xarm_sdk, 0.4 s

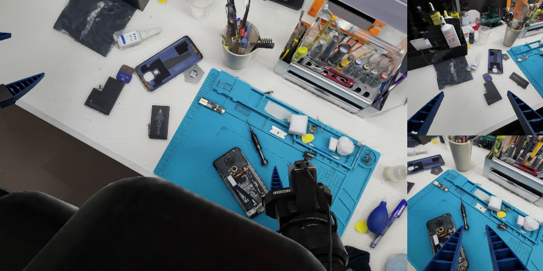R 272 -139 131, 62 37 -70, 56 -82 6, 35. L 238 405 228, 74 -34 -59, -40 -92 3, 101. Camera 149 -13 888, 15 7 -99, 43 -90 0
right.set_servo_cartesian([271.8, -139.2, 130.7, 174.7, -45.6, 38.1])
right.set_gripper_position(296)
left.set_servo_cartesian([238.5, 404.6, 228.5, 177.4, -54.1, -21.3])
left.set_gripper_position(850)

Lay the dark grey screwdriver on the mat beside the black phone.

right.set_servo_cartesian([301.7, -79.5, 80.6, 178.7, -34.0, 45.1])
right.set_gripper_position(290)
